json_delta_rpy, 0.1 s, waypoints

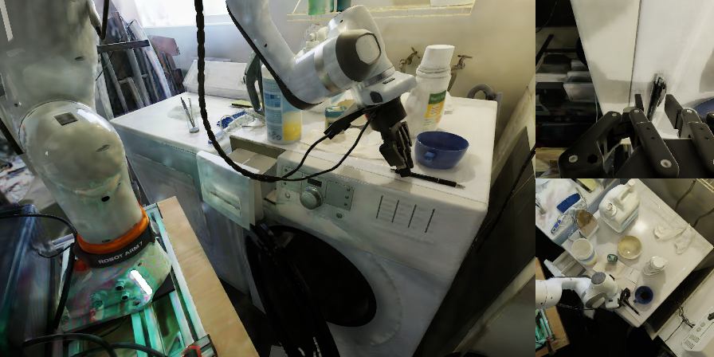R 586 -207 21, 21 -45 -87, 91 42 0, 28. Camera 89 -482 354, 38 73 -57, 86 -51 -8

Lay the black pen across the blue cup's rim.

{"arm": {"position": {"x": 4.1, "y": -4.4, "z": -2.8}, "rotation": {"roll": -0.3, "pitch": 0.1, "yaw": 0.4}, "grip": 0.34}}
